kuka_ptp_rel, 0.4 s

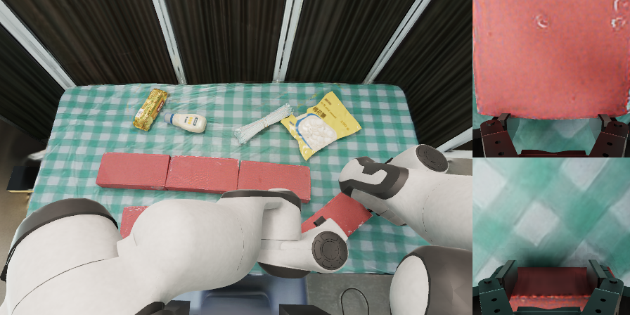R joints 0 16 -19 -144 17 154 -28, 414 -407 34, -5 6 -100, -78 -62 1, 59. L joints -21 28 -36 -132 42 154 -85, 260 -209 32, 6 -5 -100, -78 -63 -2, 59. Camera 210 -32 881, 38 3 -92, 3 -100 -2

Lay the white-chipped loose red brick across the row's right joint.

R: PTP_REL {A1 1.42, A2 -4.91, A3 -2.35, A4 -0.73, A5 -4.64, A6 -3.74, A7 3.49}
R: GRIP(59.4)
L: PTP_REL {A1 3.27, A2 -3.69, A3 -4.13, A4 -1.20, A5 -4.34, A6 -2.29, A7 3.08}
L: GRIP(59.4)
